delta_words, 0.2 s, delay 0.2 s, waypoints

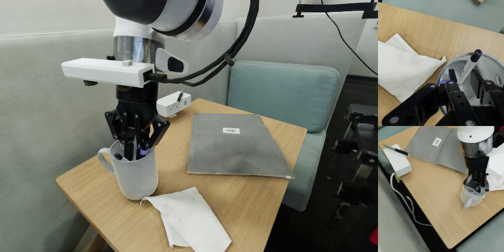R -110 246 281, -11 94 -32, -93 2 38, 25. Camera 353, 0 52 85, 100 0 0

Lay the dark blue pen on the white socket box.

R left 12 down 9 near 1 tipleft 1 close 1
